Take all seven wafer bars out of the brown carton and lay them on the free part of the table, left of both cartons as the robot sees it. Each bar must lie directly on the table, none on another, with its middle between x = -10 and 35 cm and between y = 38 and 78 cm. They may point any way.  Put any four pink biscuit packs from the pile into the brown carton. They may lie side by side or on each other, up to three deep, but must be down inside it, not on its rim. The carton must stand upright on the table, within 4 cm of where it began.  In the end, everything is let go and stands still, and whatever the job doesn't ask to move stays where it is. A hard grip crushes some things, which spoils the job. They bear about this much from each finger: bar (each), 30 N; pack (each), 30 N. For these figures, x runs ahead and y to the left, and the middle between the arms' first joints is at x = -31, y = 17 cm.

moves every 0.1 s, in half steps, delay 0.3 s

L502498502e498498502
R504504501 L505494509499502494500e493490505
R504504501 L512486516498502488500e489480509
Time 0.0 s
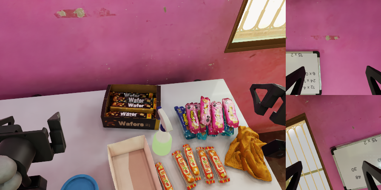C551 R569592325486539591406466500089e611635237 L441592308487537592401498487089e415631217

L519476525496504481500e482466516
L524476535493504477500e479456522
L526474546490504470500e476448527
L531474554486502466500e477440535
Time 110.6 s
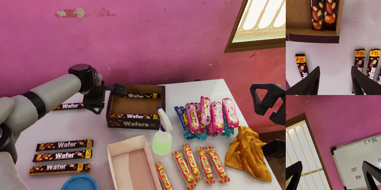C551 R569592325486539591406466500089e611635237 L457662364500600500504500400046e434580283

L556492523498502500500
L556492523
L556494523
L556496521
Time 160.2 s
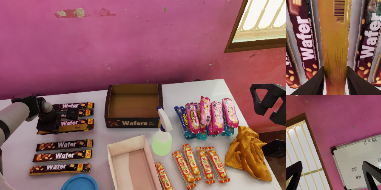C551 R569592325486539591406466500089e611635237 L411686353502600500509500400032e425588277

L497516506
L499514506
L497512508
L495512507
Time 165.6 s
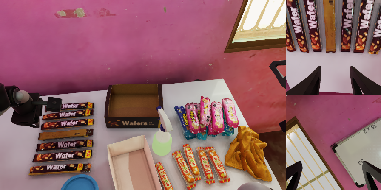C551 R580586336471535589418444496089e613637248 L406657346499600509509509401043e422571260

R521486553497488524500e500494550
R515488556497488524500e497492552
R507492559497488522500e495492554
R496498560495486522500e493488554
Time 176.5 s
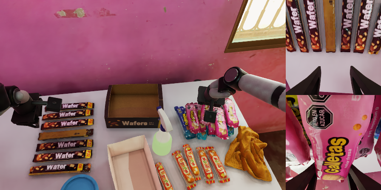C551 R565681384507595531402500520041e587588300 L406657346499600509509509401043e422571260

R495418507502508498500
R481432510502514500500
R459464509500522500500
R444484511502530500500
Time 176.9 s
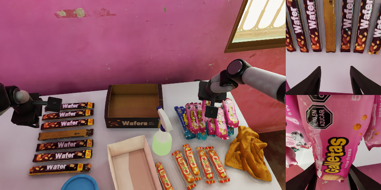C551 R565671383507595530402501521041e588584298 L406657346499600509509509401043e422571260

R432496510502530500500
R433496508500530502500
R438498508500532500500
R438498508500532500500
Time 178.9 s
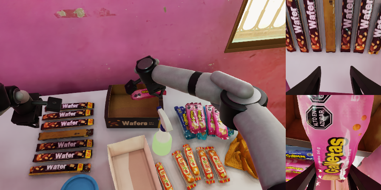C551 R512663384531595509476499597041e548589311 L406657346499600509509509401043e422571260

R477532491504510499500
R487548494502506500500
R498558502
R501560506
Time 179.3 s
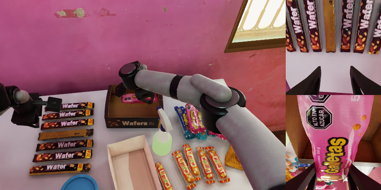C551 R504667378531595502492501600041e538591310 L406657346499600509509509401043e422571260

R503560506
R498554504
R494538503e480518495
R495528505e482512496
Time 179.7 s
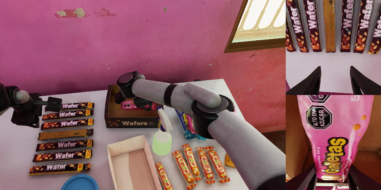C551 R504678377532595501495501600041e535597311 L406657346499600509509509401043e422571260

R498524504
R498524504
R501522504
R501514506
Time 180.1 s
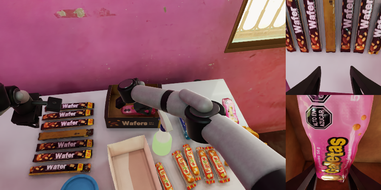C551 R503685377531595501495501600041e532602311 L406657346499600509509509401043e422571260

R499512506
R499514508
R499516508
R499512506
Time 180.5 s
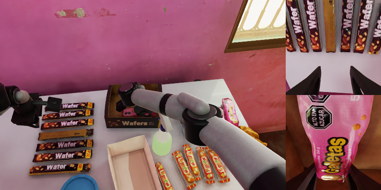C551 R504689376532595501495501600041e531604310 L406657346499600509509509401043e422571260

R498504504
R499498506
R501498506
R501500506
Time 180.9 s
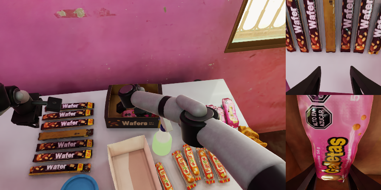C551 R504692377532595501495501600041e530606310 L406657346499600509509509401043e422571260

R499500506
R501498506
R501498504
hold
hold
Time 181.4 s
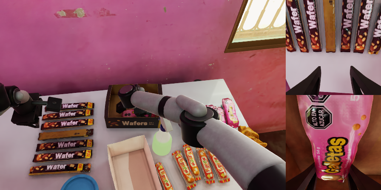C551 R504692377532595502494500600041e530606310 L406657346499600509509509401043e422571260

hold
R500500500500500500514
R500500500500500500511
R498498500500500500507
R498496500
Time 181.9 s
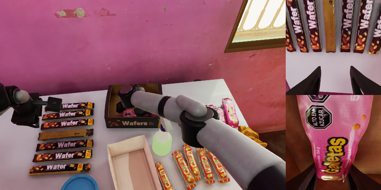C551 R504692377532595502494500600043e530606310 L406657346499600509509509401043e422571260

R496474499
R492454499
R484414498
R482392496
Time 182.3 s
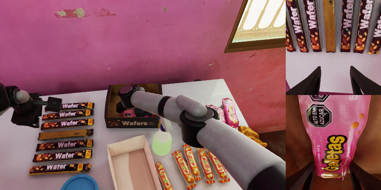C551 R503691377531595502494500600052e530605310 L406657346499600509509509401043e422571260

R493390505498498500500
R501402510498492500500
R518434520494482503500
R530456530493474505500
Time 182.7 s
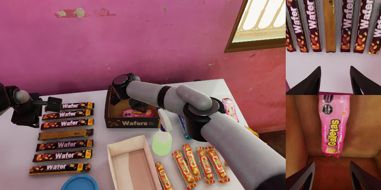C551 R499675377530595503492499600052e531596310 L406657346499600509509509401043e422571260

R542466536491472505500
R544466536492472503500e529472498
R538466533494468503500e525472495
R538466531495468505500
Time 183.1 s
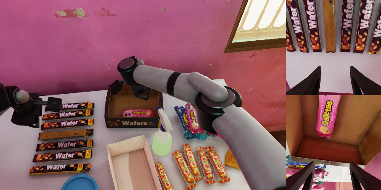C551 R501662382528596506476501597052e536588310 L406657346499600509509509401043e422571260

R542476519495468505508
R547482514493470505508
R546486506493466505505
R544488500495466505500
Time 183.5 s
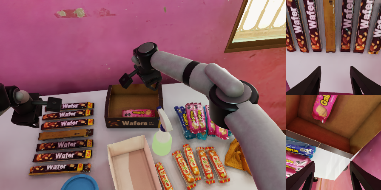C551 R508656388524597507454505588053e543584309 L406657346499600509509509401043e422571260

R550496490495466505500
R553498483493466505500
R554504475493464505500
R556510469494464503500
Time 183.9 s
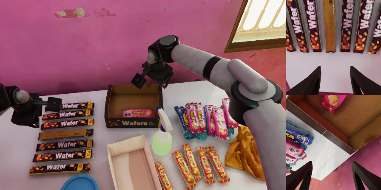C551 R515654389517598508433506574059e553582309 L406657346499600509509509401043e422571260

R555512467494464503500
R557510467494464503500
R557510467493464505500
R557512467493464505500
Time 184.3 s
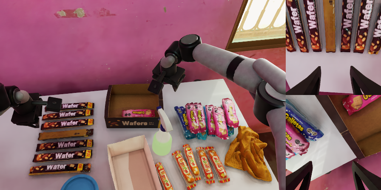C551 R524655383511599507415506553059e564580307 L406657346499600509509509401043e422571260

R555514467494464503500e528494485
R553518464494464503500e526498489
R553514464494464503500
R550510470493468505500
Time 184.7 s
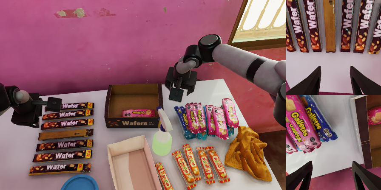C551 R534656377505600506404503528059e572579304 L406657346499600509509509401043e422571260

R533508480496480503500
R522518485496486501500
R518522486498486502500
R516522484498486504500
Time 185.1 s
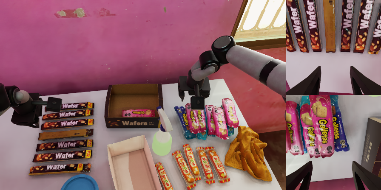C551 R543659370502600502400502504059e577579302 L406657346499600509509509401043e422571260

R512516487498492502500
R510514497
R502514500
R500518498
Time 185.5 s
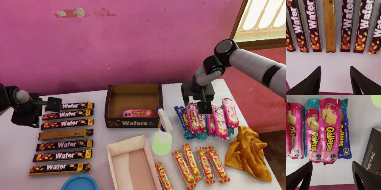C551 R546663368500600501400500494059e579581302 L406657346499600509509509401043e422571260

R500518498
R498518498
R498516500
R498510500
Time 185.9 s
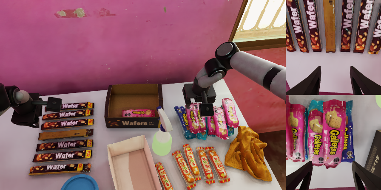C551 R547665367500600500400500494059e580582302 L406657346499600509509509401043e422571260

R500504500
hold
hold
R498510502
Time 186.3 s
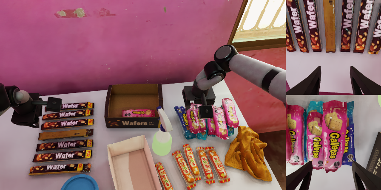C551 R547667367500600500400500494059e580584303 L406657346499600509509509401043e422571260

R498520504
R498536502
R496544501498502500500
R496540499
R498530502
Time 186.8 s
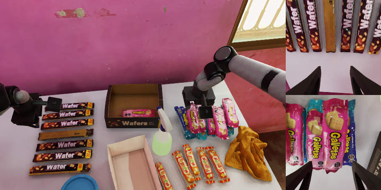C551 R548669368500600501400500494059e580585303 L406657346499600509509509401043e422571260

R498524502
R500520502
R500520500
R500516500
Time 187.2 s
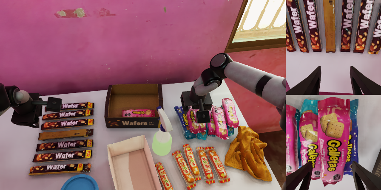C551 R547676368500600500400500494059e580588305 L406657346499600509509509401043e422571260

R500514500
R500516502
R500514502
R498510500500502500495
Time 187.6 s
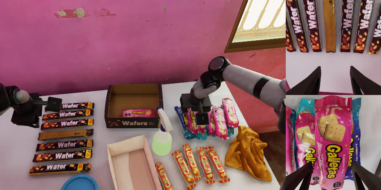C551 R547679368500600500400500494059e580590305 L406657346499600509509509401043e422571260

R500504500500502500495
R500502500500500500493
R502502498500500500493
R502502498500500500493
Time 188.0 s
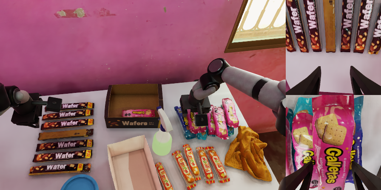C551 R547681368500600500400500495056e579591306 L406657346499600509509509401043e422571260

R502502498500500500493
R498500500500500500493
R498500500500500500493
R500500500500500500493
